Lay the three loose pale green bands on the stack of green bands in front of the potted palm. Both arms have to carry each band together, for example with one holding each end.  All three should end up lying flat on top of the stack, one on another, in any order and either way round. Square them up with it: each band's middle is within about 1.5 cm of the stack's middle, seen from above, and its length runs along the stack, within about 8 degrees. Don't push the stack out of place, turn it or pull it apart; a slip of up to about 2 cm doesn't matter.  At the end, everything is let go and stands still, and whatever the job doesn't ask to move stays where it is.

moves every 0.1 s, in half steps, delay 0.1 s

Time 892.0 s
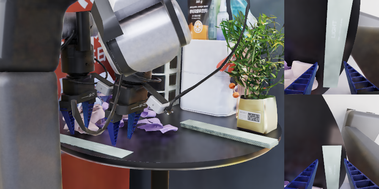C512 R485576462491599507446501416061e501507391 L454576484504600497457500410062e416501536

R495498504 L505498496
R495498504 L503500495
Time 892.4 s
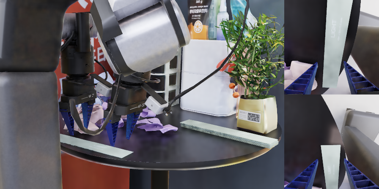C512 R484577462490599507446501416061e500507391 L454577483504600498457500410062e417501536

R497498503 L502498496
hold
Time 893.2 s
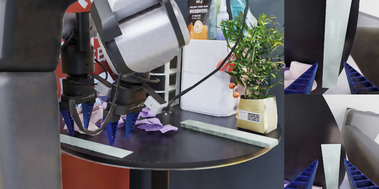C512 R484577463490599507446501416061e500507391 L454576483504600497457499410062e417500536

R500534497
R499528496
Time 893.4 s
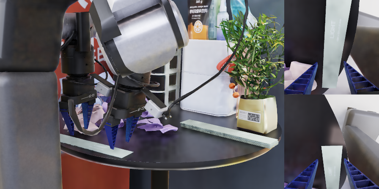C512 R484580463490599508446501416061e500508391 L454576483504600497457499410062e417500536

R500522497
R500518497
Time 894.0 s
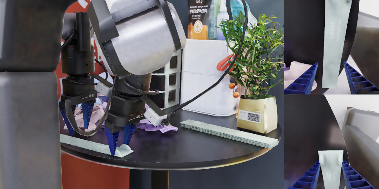C512 R483583463489599507446500416048e499508392 L455576483504600497457499410062e417500536

R515494490499500498488
R525486483500500500488
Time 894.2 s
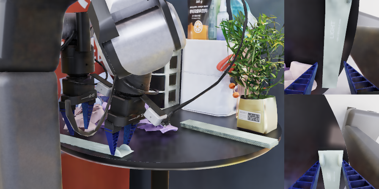C512 R484583463489599507446500416048e499508391 L455576483504600497457499410062e417500536

R544490480500498500490
R555498478
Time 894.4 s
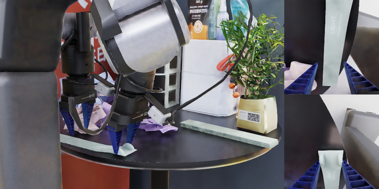C512 R486582461489599507447500415048e501506390 L455576483504600497457499410062e417500536

R572502480499494498490
R582500482499490498490
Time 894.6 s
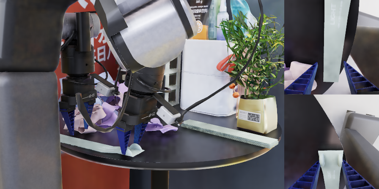C512 R492582459488599507448500414048e504504388 L455576483504600497457499410062e417500536

R580500492500490497490
R568500496500490497490
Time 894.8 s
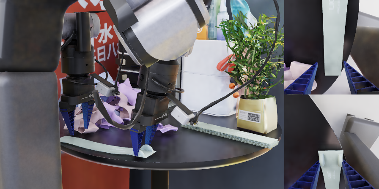C512 R500581457488599506452500412048e508501388 L455576483504600497457499410062e417500536

R548500501500492497490
R538500501500496497490
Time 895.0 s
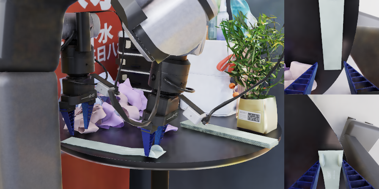C512 R505581457489599506456500410048e511500388 L455576483504600497457499410062e417500536

R518502500
R510502499
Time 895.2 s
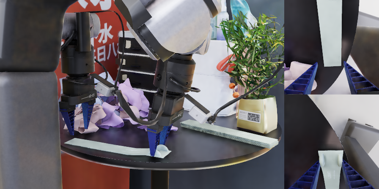C512 R508582457489599506457500410048e512499389 L455576483504600497457499410062e417500536

R504500499
hold
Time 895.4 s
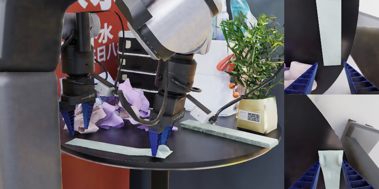C512 R509582457489599506457500410048e512499389 L455576483504600497457499410062e417500536

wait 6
L503514495500496500500
L505530488
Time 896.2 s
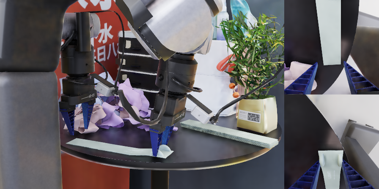C512 R509582457489599506457501410048e512499389 L455577483505600497457499410062e417501536

L499534493
L496528501
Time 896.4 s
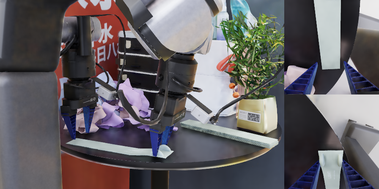C512 R509582457489599506457501410048e512499389 L456580481505600497458499409062e417502534

L497522503
L496518501
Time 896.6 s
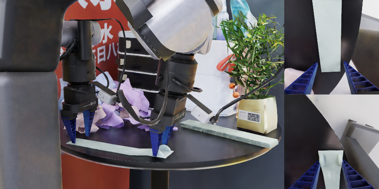C512 R509582457489599506457501410048e512499389 L456582481505600497458499409062e417502534

L497512500500498500474
L496506501500498500474
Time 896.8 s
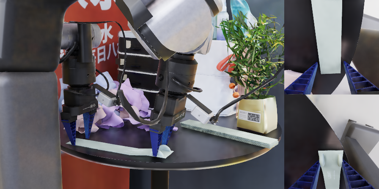C512 R509582457489599506457501410048e512499389 L456583482505600497459499409058e417503533

L493504498500498503484
L493504498500498503489e505496503
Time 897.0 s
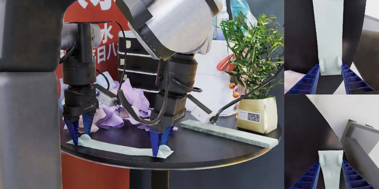C512 R509582457489599506457501410048e512499389 L456583482506600497459500409048e417503533

R498498501 L493494498500500503489
R498496501500498500490 L494484502501500502489
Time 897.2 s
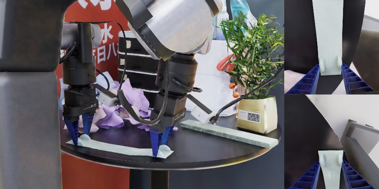C512 R509582457489599506457501410048e512499389 L456583481505600497459499409048e417502534

R500478500 L498468504
R501462502500496500490 L500460506
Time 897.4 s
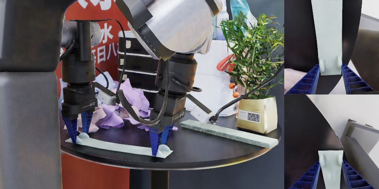C512 R508581457489599505457500410048e512499389 L455581481504600497459499409048e418502534

R505472503 L501474504
R504490505 L500492503
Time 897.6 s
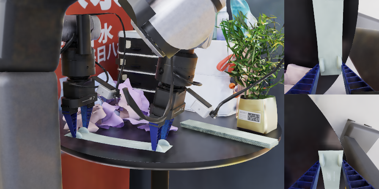C512 R508577457489599505458500409048e513498389 L455577481504600497459499409048e419501535

hold
hold
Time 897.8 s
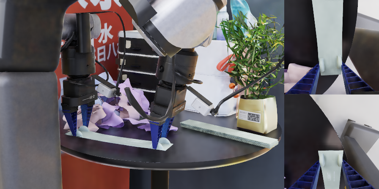C512 R509577457489599505459500409048e514497389 L455577481505600497459499409048e419501535

hold
hold
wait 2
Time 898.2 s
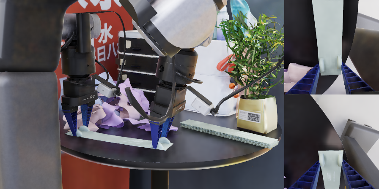C512 R509577457489599506459500409048e514497389 L455577481505600497459499409048e419501535

hold
R513494502502502499490 L511494506502502499490
R524488506 L523486512502504496490
R545480512505504496490 L545478522503504492490
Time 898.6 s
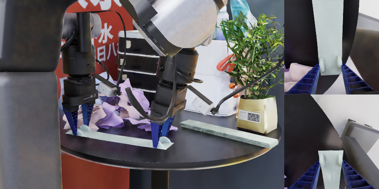C512 R510576458489599506458501409048e514497389 L457576482505600498458500409048e420500535

R557476517508506493490 L562476529505506490490
R579474521511510491490 L585476540507508486490e535464512
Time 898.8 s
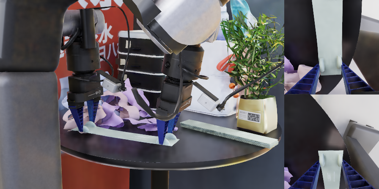C512 R514574459490599508457503410048e516496389 L461574484508600499457503410048e422498536

R595474524512512490490 L602476544507510481490e535464512
R604478526514514485490 L617476552510514475490
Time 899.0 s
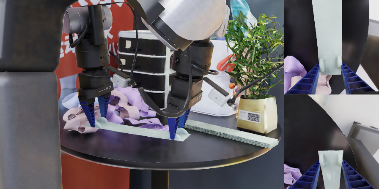C512 R522571461494599512454508412048e517494389 L470571488513599501454507412048e425495537

R607482526517516483490 L621480557512514474490
R610488526517516483490 L625486559510516472490
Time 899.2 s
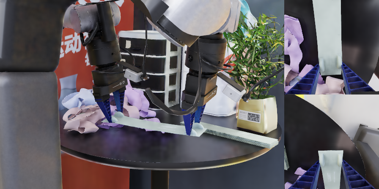C512 R533569465500598518450516415048e518493389 L482569493522597504450515415048e428491538

R610492523517518483490 L625490556510518472490
R604496526515518484490 L618494557509516474490
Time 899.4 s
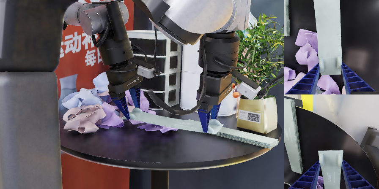C512 R544568467507597524447524419048e519492389 L495568499532595505446523419048e430489539

R599500525514516485490e496518520 L612498553507516475490e508500493
R590506525512514487490e497520527 L601502553507514478490e506504489
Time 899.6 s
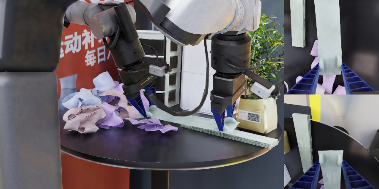C512 R554568470514595528444531423048e519493390 L507567504541591506443531424048e431488539

R582508524511514488490 L592506548506512482490
R573512524509510489490 L581508544505510485490
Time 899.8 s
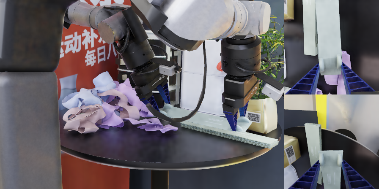C512 R563568473520593532442537428048e519495393 L517568508548587505441536428048e432488538

R568514523508508491490 L575510544504508486490
R558518518505508493490 L563514536504506489490
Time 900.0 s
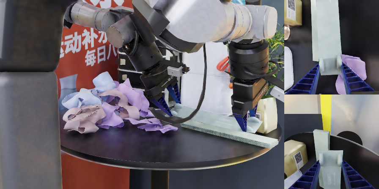C512 R570569476524591534441542431048e520496396 L525569512553585504440541431048e434488536

R550518518503506495490 L553514536503504492490
R539520514502504496490 L539516527
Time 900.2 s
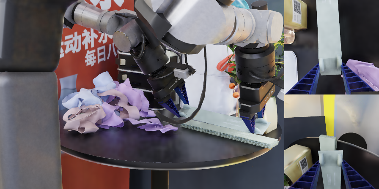C512 R575571478527590535440544433048e520497399 L531570515556583503440543433048e436488534

R530520513 L531518526502500496490
R519518507 L520516520
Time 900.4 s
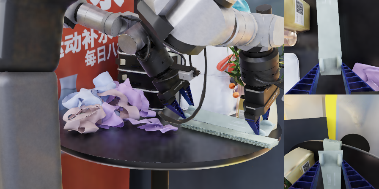C512 R579573480528589535440545434048e521497402 L535572517558582503440545433048e438488532

R512514505 L509514516
R506510500 L504510510
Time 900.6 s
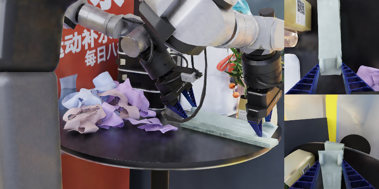C512 R581574481529589535440545434048e522498404 L537573518558581503441545433048e439488530

R504504499 L499504508
L498502507
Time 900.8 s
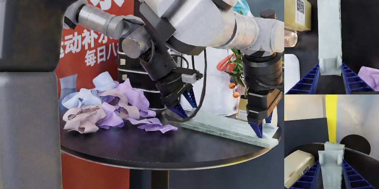C512 R581575481528589535440545434048e522498405 L537574519558581503441545433048e439488530

L498502507
L498502507
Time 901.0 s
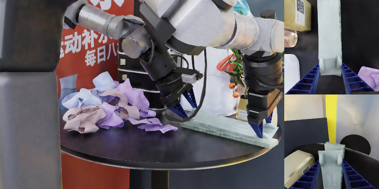C512 R581575481528589535440545434048e522498405 L537574519558581503441545433048e439488530

L498502507
L498502507
L498502507
L500502506
L500502506
hold
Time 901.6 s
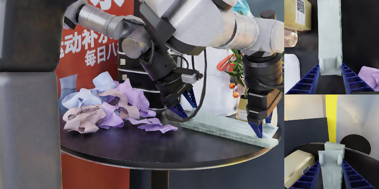C512 R581575481528589536440545434048e522498405 L537574519559581503441545434048e439488530

R502500496
R502500496
R502500496499502498514 L498500501500500503515
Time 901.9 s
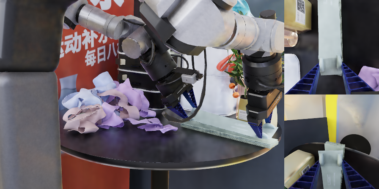C512 R581575481528589536440545434048e522498405 L537574519559581503441546434048e439488530

R503500495499502498514 L498500501500500503515
R497494497500500500511 L500490500500500500511
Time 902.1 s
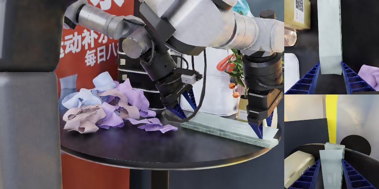C512 R581575480529589535440545434055e522498405 L536574520557582504440545433055e439488530

R493486504 L501482489
R489478496 L492476488
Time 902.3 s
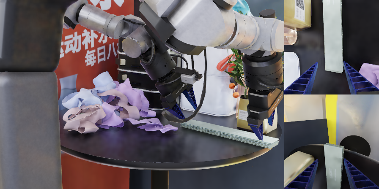C512 R581575480529589534440545434061e522498404 L536574521557582504440545433061e439488530

R485472492 L487470485
R473462478 L472462471
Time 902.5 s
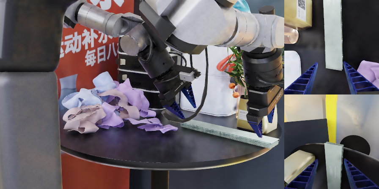C512 R580572479529589534440545434061e522497402 L535572521557582505441545433061e437487533

R464454468 L462456459
R460460463 L461464449
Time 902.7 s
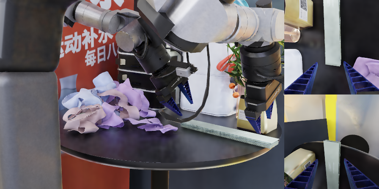C512 R578568476529589534440545434061e521496398 L531568519557582505441545433061e435487536

R461470467 L468470448
R469480477 L476482460
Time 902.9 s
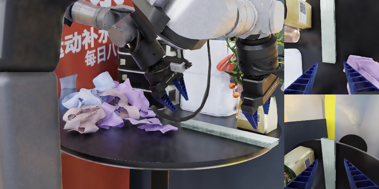C512 R574565472530589534440545434061e519494392 L527565515557582505441545433061e433486538

R477486486 L484488469
R488492495 L493494482
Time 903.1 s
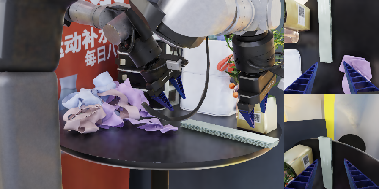C512 R572563469529589534440545434061e518493388 L525563512558582504441545433061e432487539

R493498501 L498496489
R495498504 L501498492
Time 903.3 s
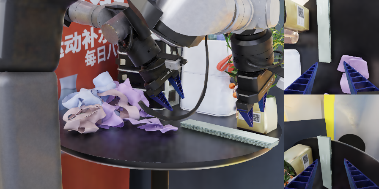C512 R571562468529589535440545434061e517493387 L524563511558582504441545433061e431487539

R495498504 L501498492
R495500504 L501498492
R497500503 L501498492
L501498492
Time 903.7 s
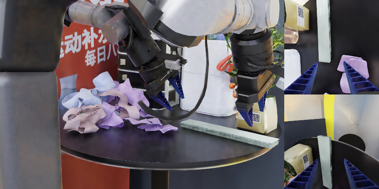C512 R571562468529589535440545434061e517493387 L524563511558582504441545433061e431487539

L502498496
hold
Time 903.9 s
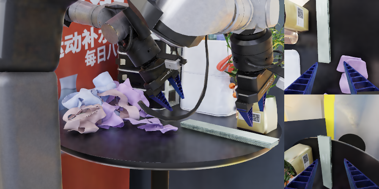C512 R571562469529589535440545434061e517493387 L524563510557582504440545433061e431487539

hold
hold
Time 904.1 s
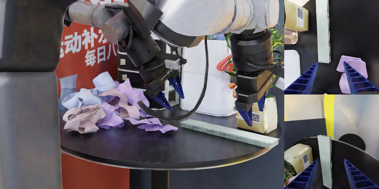C512 R571562469529589535440546434061e517493387 L524563510557582504440545433061e432487539

hold
hold
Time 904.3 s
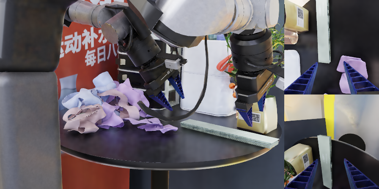C512 R571562469529589535440545434061e517493387 L524563510557582503440545433061e432487539

hold
hold
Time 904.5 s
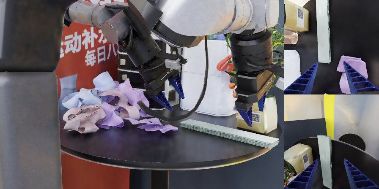C512 R571562469529589535440545434061e517493387 L524562510557582503440545433061e432487539

hold
hold
